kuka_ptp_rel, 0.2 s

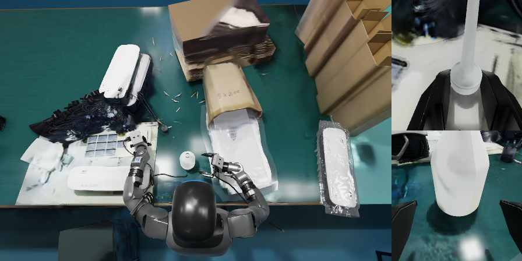R joints -26 -34 30 12 31 -9 51, 265 -20 64, 23 95 -22, 97 -24 -1, 81. L joints -45 51 -27 30 -70 22 31, 411 301 40, 77 30 -56, 36 -93 0, 26. Camera 7 -2 1007, 42 1 -91, -1 -100 -1

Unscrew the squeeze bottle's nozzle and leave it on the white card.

R: PTP_REL {A1 2.39, A2 -5.28, A3 -2.65, A4 -4.74, A5 3.48, A6 1.63, A7 1.55}
R: GRIP(81.8)
L: PTP_REL {A1 -2.25, A2 -3.40, A3 -1.37, A4 9.05, A5 2.61, A6 -3.05, A7 -4.46}
L: GRIP(0.0)
